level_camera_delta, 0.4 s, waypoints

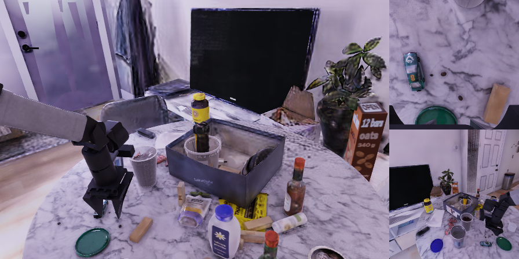R -257 501 516, 2 98 17, 98 1 -17, 50. Camera 563, -3 46 89, 100 6 0

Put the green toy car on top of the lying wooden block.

R466485537521485497501
